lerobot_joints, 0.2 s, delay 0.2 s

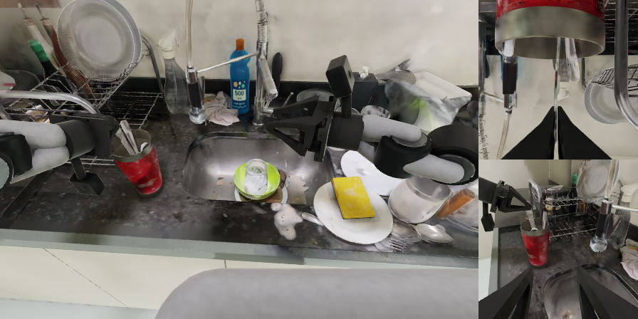R joints -67 75 -90 -131 58 -22 -12, 397 -2 278, 40 91 -11, 92 -40 0, 40. L joints -99 89 -117 -113 -93 11 -5, 442 317 232, 89 -14 -44, 15 99 0, 2. Torso joints 699. Base. Camera 62 60 529, 69 1 -72, 0 -100 -1
{"right_j1.pos": -67.0, "right_j2.pos": 74.6, "right_j3.pos": -89.5, "right_j4.pos": -130.9, "right_j5.pos": 57.9, "right_j6.pos": -22.3, "right_j7.pos": -11.9, "right_grip.pos": 44, "left_j1.pos": -99.4, "left_j2.pos": 89.1, "left_j3.pos": -117.3, "left_j4.pos": -113.5, "left_j5.pos": -93.3, "left_j6.pos": 10.8, "left_j7.pos": -4.5, "left_grip.pos": 2, "t1.pos": 699.1, "forward.pos": 0.0, "left.pos": 0.0, "turn_left.pos": 0.0}

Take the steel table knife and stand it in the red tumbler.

{"right_j1.pos": -67.0, "right_j2.pos": 74.6, "right_j3.pos": -89.5, "right_j4.pos": -130.9, "right_j5.pos": 57.9, "right_j6.pos": -22.3, "right_j7.pos": -11.9, "right_grip.pos": 44, "left_j1.pos": -97.8, "left_j2.pos": 88.3, "left_j3.pos": -117.8, "left_j4.pos": -113.0, "left_j5.pos": -93.8, "left_j6.pos": 13.0, "left_j7.pos": -4.9, "left_grip.pos": 45, "t1.pos": 699.1, "forward.pos": 0.0, "left.pos": 0.0, "turn_left.pos": 0.0}
